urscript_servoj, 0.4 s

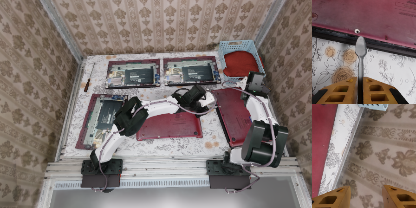R joints -15 79 49 -17 30 -62, 325 -481 159, 43 -65 -63, 37 -51 78, 32. L joints -59 133 101 -13 12 4, 288 -228 66, 18 -69 -71, -93 -35 10, 5. Camera -181 -14 976, 49 5 -87, 1 -100 -5
servoj([-0.2653, 1.3703, 0.8521, -0.2930, 0.5241, -1.0899]) # right
rq_move(167) # right
servoj([-1.0369, 2.3264, 1.7542, -0.2300, 0.2088, 0.0734]) # left
rq_move(240) # left

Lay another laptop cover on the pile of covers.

rq_move(168) # right
servoj([-0.9806, 2.4507, 1.9550, -0.3342, 0.2434, 0.1426]) # left
rq_move(255) # left
